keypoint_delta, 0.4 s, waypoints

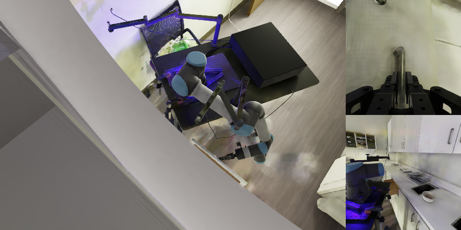R 326 1534 404, -93 34 -17, 28 91 32, 8. Camera 1608, 0 90 43, 100 0 0

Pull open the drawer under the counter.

R506499506503510502499494497
